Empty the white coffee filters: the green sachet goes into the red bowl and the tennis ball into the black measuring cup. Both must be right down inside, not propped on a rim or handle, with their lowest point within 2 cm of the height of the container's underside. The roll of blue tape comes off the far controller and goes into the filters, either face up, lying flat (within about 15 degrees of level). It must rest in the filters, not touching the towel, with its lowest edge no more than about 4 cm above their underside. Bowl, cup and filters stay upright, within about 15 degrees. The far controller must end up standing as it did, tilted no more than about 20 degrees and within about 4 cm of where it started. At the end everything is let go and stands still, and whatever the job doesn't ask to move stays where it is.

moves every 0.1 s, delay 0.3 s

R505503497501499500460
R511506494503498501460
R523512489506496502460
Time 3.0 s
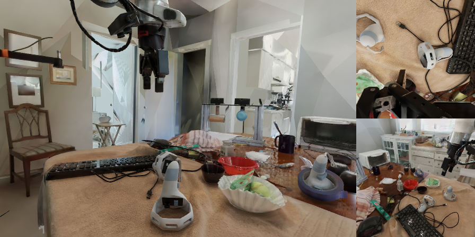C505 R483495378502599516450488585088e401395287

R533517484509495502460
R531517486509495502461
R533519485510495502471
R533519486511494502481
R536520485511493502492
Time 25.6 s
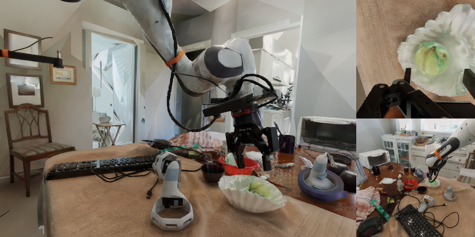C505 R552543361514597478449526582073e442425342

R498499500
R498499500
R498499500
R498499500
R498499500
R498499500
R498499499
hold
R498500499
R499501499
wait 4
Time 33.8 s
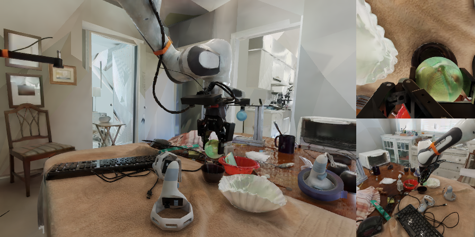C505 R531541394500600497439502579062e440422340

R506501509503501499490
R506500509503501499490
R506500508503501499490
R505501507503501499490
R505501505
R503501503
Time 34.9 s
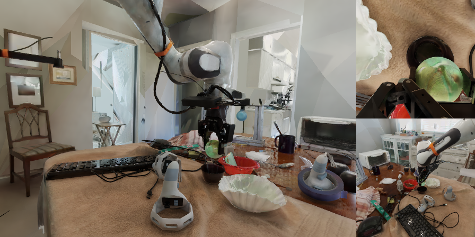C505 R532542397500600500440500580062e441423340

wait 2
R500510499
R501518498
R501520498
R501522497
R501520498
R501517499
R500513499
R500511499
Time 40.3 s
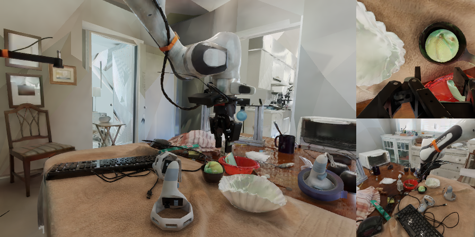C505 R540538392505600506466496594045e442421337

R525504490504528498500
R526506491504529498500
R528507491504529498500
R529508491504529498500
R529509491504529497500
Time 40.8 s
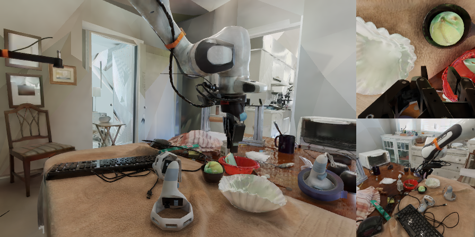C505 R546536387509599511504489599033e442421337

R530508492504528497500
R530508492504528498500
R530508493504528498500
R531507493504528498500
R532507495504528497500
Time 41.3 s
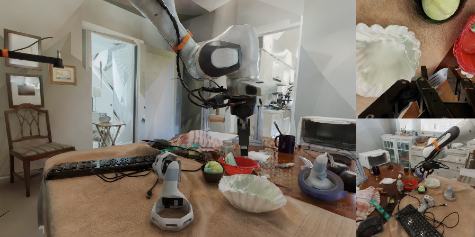C505 R554537382516598513538482591033e444422337

R533507495504528497500
R533507496504528497500
R533507496504528497500
R534508497503528497500
R534508498503528497500
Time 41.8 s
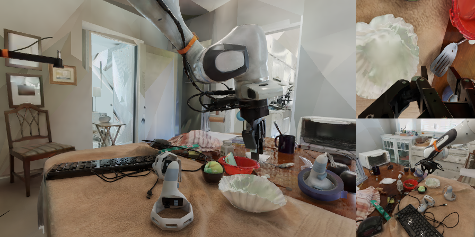C505 R561538377522597512564476573033e445425339

R535509499503528497500
R536511500504528497500
R538513501504528497500
R539515502504527497500
R542520504503526497500
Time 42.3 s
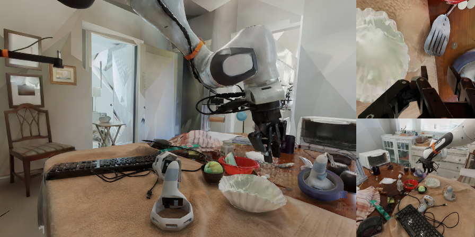C505 R570538373528596509585471544033e448430342

R542523506503524498500
R538523508502519499500
R533524510501514500500
R527523512501509501500
R522521513501507501500
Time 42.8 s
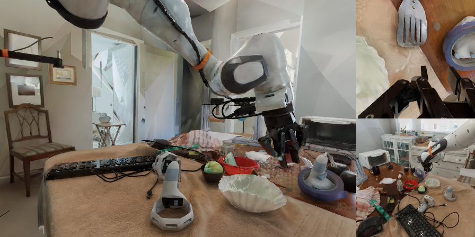C505 R581541371534594504593466512033e452438345

R517519513501505502500
R514517513500504502500
R512516512500503503500
R511516511500503503500
R511517510500503503500
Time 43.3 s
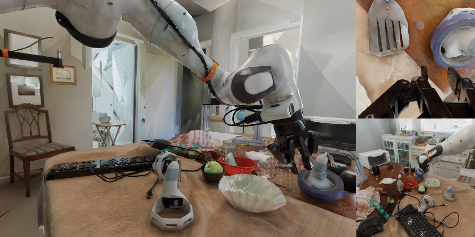C505 R589546372536593502593464500033e457448346

R509517509500502503500
R507516509
R504514508
R502513508
R501512508
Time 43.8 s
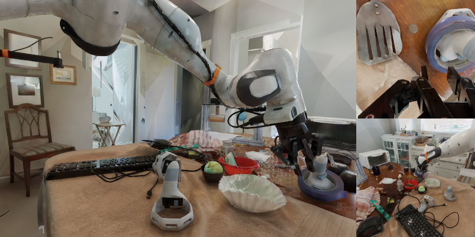C505 R592547372537593501593463497033e459452346

R500511508500500503500
R501509508
R503505508
R502500507
R502497504
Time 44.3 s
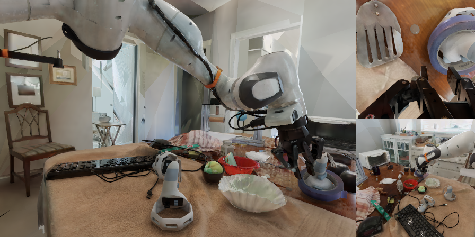C505 R592551373534594501594466496033e460454346

R501496502
R500497500
R499498499
R498500499
R498500499
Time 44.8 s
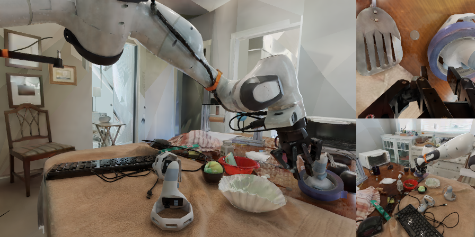C505 R593551375535594501594465497033e461457346

R498500499
R498500499
R498500499
R498500499
R498500499
R498500499
R498500499
R498500499
hold
R499499501
R499498501
R499498501
R503503503
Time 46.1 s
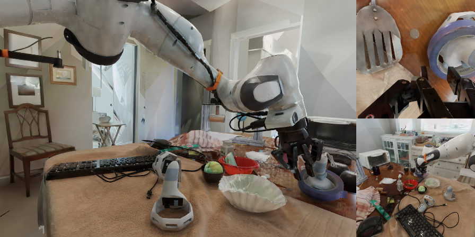C505 R593551374534594501594466496033e461457346

R508508505
R509513507
R512516508
R513518507
R514519506
R513516505
R511515506
R510515506
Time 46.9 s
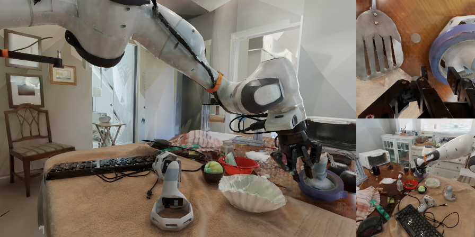C505 R594553376534594502594466496033e462458345

R509514506
R508514505
R507515505
R507513504499500500492
R507510503499500499492
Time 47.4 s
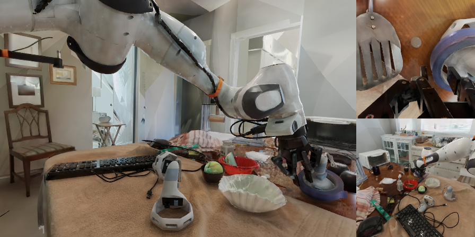C505 R595557377534594502594466496033e464462345

R507508503499500499495
R507507502
R507508502
R507508502
R507507502
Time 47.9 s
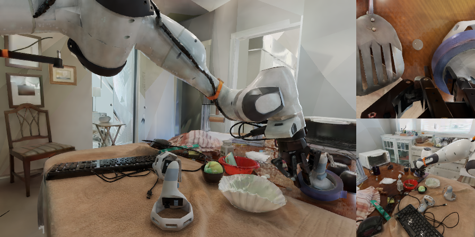C505 R595558377534594502594466496025e464464345

R505505503
R503502503
R502499502
hold
R500498499
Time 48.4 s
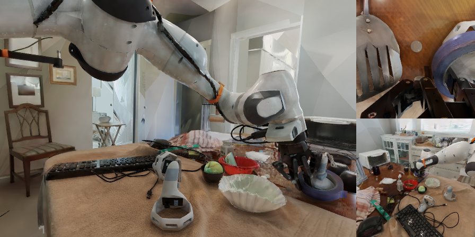C505 R596561378535594502594466496026e465466344

R500498499
R500498499
R499498499
R499498499
R499498499
R499498499
R499498499
R499498499
R499498499
R499498499
R499498499
R499498499500500500474
R499499499500500500474
R498499499500500501478
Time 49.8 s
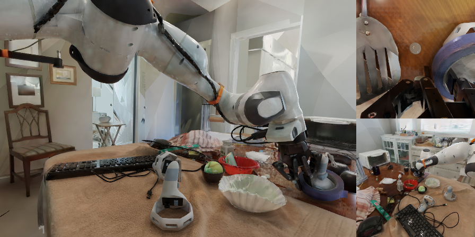C505 R597561378535594501594465496026e466467344

R498501500500500501483
R498501500500500501483
R498500500500500501483
hold
hold
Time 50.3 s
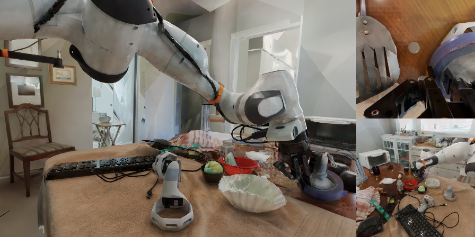C505 R597560378535594501594465497017e466467344

hold
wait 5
R499499498498500502490
R499497497495500504490
R499496497493500504490
R501495498491500504490
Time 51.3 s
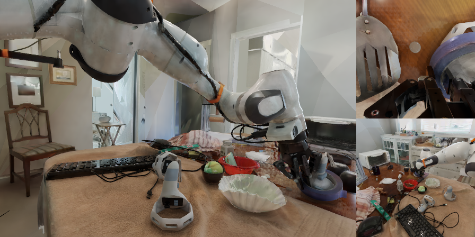C505 R596560378534594501594466497017e466467344

R504495500490501503490
R506496502489501502490
R508498504489500501490
R509502505489499501490
R510503507489499501490
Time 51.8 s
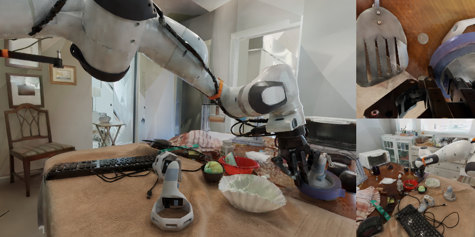C505 R593557376526596492597474498017e467467342

R508504507491498498490
R507508508494497497490
R504512509496496497490
R502513511497496497490
R501511510498497497490
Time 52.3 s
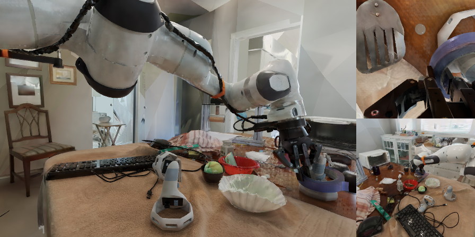C505 R594553374521596480598478499017e472476336

R501510510498497497490
R501509508498497498490
R501508509499497498490
R501504510500498498490
R501499511
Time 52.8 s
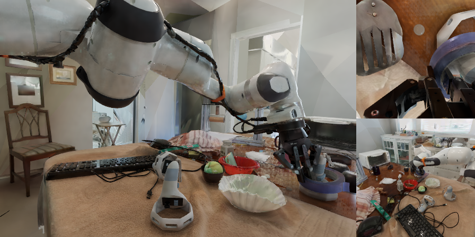C505 R594554374522595478597478500017e474480333

R501498508
R501496506
R501495503
R500495502
R500496501
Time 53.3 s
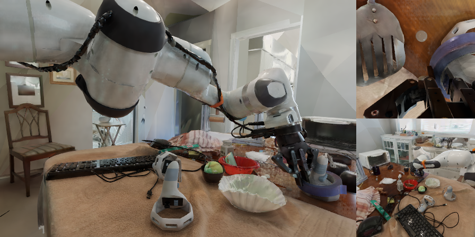C505 R595557376524594477597476502017e474484332

R499498501
hold
hold
hold
hold
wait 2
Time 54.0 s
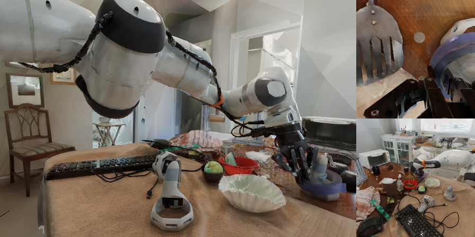C505 R595556377525594478597475502017e475485331

hold
hold
hold
hold
hold
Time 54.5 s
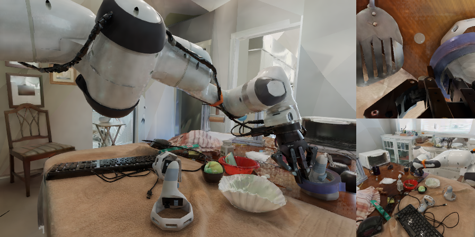C505 R595556377524595478597475502017e475484331

hold
hold
hold
hold
hold
hold
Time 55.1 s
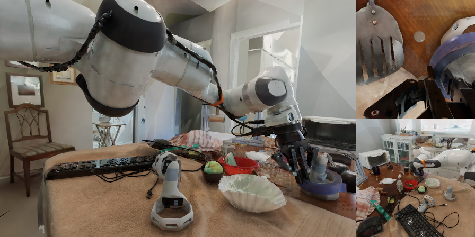C505 R595556377524595478597476501017e475484331

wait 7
R500500499
R499499498
R498499498
R498499498e487474523
R498499499500496500490
R499498498500492500490
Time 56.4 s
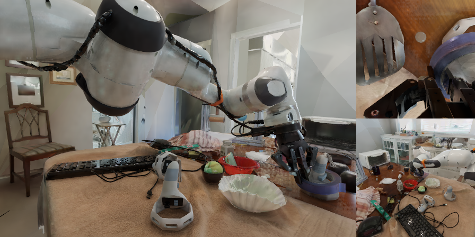C505 R594556377524595478597476502017e474483333

R501499496498488500490
R502500494497485500490
R502500493496481500490
R503499493495479500490
R503498493495478500490
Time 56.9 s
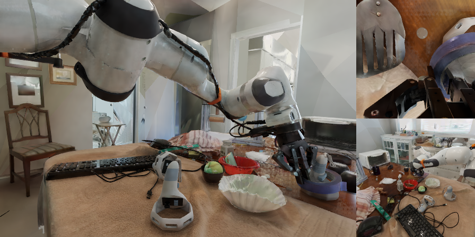C505 R595556376526594477596476511017e470476338

R503496494495478501490
R504494494495478501490
R505492494494478501490
R506490494494477502490
R507489495494477502490
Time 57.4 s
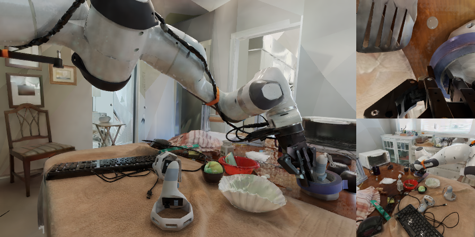C505 R596556373531592478590479539017e467471342

R509485497496477503490
R511482498497477503490
R513478499498478502490
R515475498499479501490
R513472498500482499490
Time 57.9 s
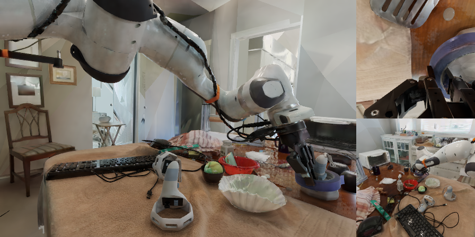C505 R597553370533592479573489567017e466466342

R512469498501485499490
R511457498500484499490
R512446497500482499490
R511437496500479499490
R509433494500477499490
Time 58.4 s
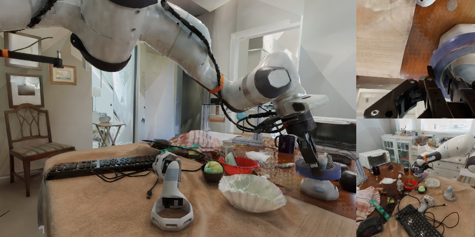C505 R600544370536592484555493583017e466459340

R497443490499476500490
R486456488499475500490
R472476486498477501490
R461490484498478502490
R462497486498483501490
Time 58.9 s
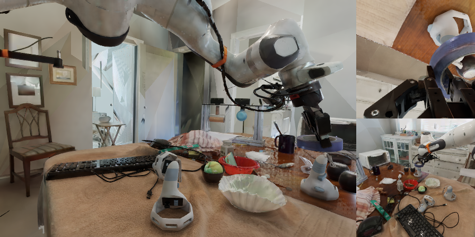C505 R602524369539592491532496595017e464447338

R460500485499484501490
R459500483499484501490
R463498482499485500490
R462496480499485500490
R462495480499484500490
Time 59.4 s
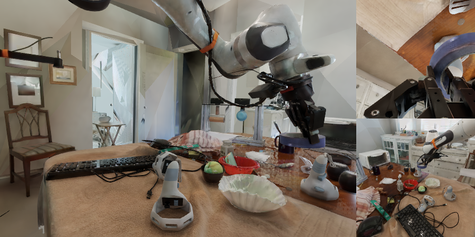C505 R587524365535593497503502600017e455430334

R467494481500485500490
R468498481500485499490
R470501481499484499490
R477501483500486498490
R482505484500487498490
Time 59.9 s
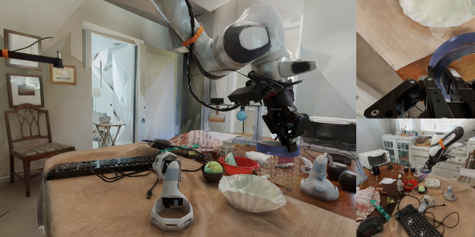C505 R570529360530595501481505598017e448419329

R488506485500488498490
R494506485500490498490
R500503486500492497490
R506500488501494496490
R510498489501496496490
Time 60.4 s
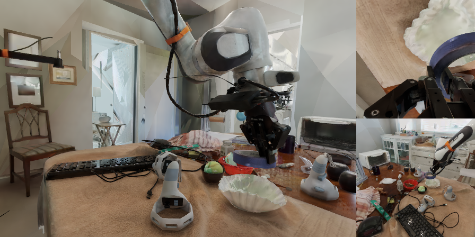C505 R557536358526596503462507592017e445414325

R513496490501497496490
R516494491502498496490
R517493491502499496490
R518493491502500496490
R518493491502500496490
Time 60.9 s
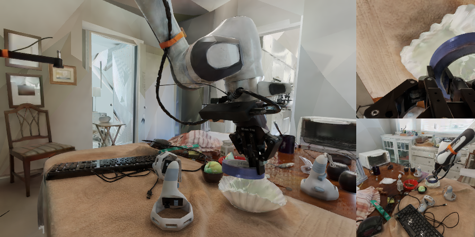C505 R551542356523597504451508587017e445413323

R519492491502501495490
R520491492502502495490
R522489492503503495490
R523487492503503495490
R524487492503504495490
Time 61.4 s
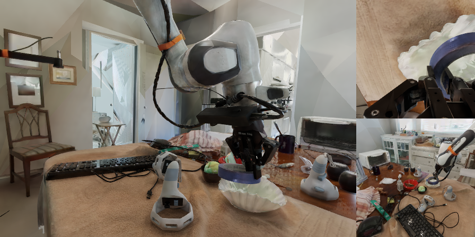C505 R549544356522597504447508584017e445414323

R524486492503504495490
R523486493503504495490
R520488494502504496490
R515492497502503498490
R509496501
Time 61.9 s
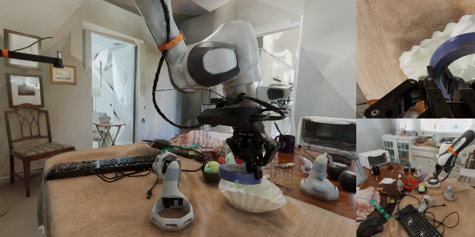C505 R551543354525597505448509585017e445413322

R505500503
R501502504
R500504503
R500504501
R501504499
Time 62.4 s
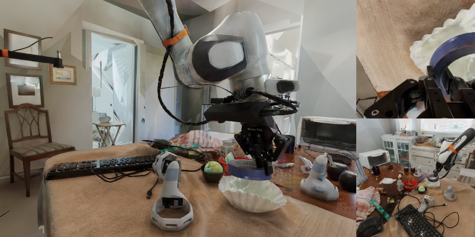C505 R555540353527596507450508586017e446413321

R501503499
R501503499
R501502499
hold
hold
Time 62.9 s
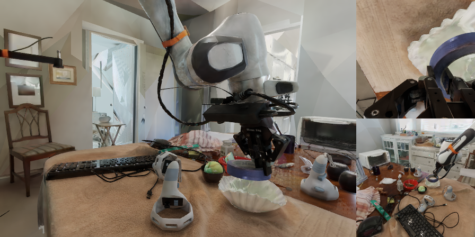C505 R555541354527596507450508586017e446413321

hold
hold
hold
hold
hold
hold
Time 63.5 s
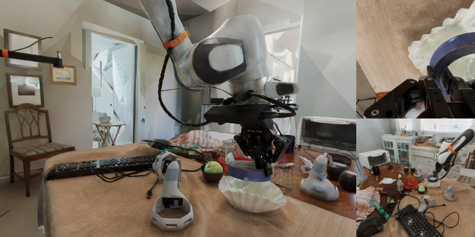C505 R555541354527596506450508586017e446414322

hold
R499508501501501500490
R499516501502502500490
R499517501
R500519501
R503518501
R504516501501499497490
R505511501501498497490
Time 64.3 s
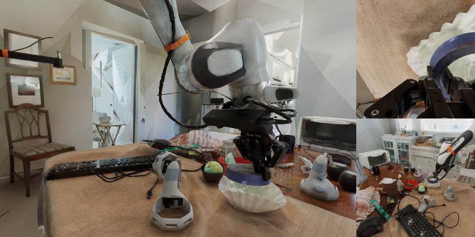C505 R554544353525597507452507587017e447415323

R505509501501498497490
R504508501501498497490
R503508501501498497490
R503508501501498498490
R503508501501498498490
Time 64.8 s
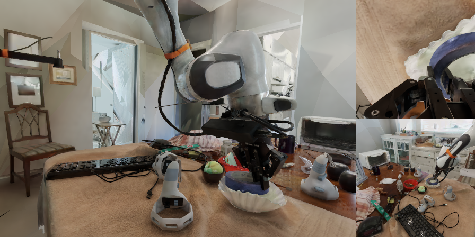C505 R554549353525597506453507588017e449417324

R503507500501498498490
R504505501501497497490
R504503501501497497490
R504502501501498497490
R503502501501498497490
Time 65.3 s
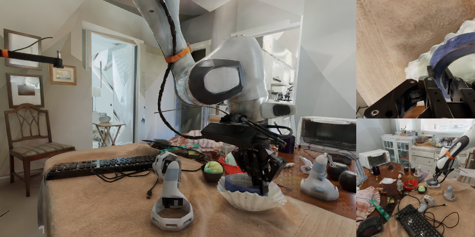C505 R553552353525597506453506588017e450418324

R503502501501498498514
R503502501501498498511
R502501500500498498511
hold
hold
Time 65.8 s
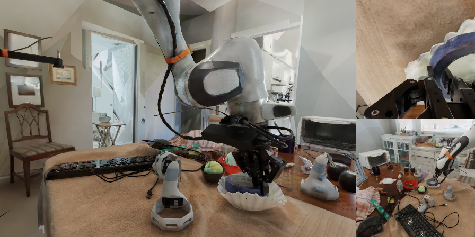C505 R554552354526596507452506588025e451418324

R498501500
R498501499
R498500499
R498500499
R498500499
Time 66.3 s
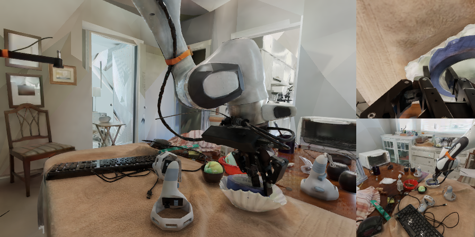C505 R554553353527596508451507587028e451418324

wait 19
R500489499
R500479499
R497462500500501501540
R491450501500501502540
R483439502501501503540
R477433503501501503540
R476438502501502503537
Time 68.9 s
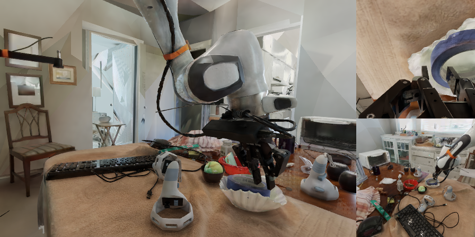C505 R555545354529595507450509586041e447415322

R476445501501502503527
R481466499500502503518
R487483498500502503508
R493496497499502503500
R497502498
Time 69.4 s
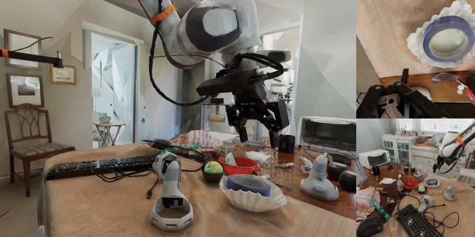C505 R551524355529595508450508586084e437406315

R499503499
hold
hold
R503500500
R504499500
